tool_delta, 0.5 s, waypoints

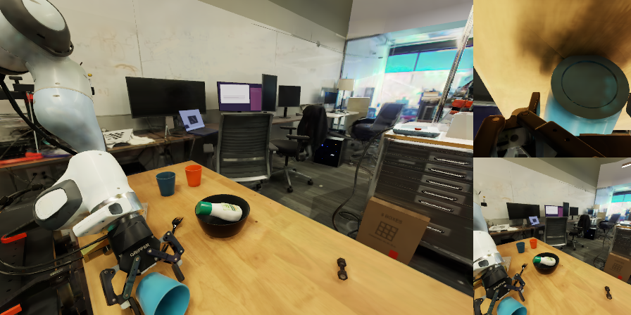R -138 381 269, 57 69 -45, 63 -2 78, 83. Camera 407, 0 32 95, 100 -1 0

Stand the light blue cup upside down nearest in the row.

R505499497499502498499
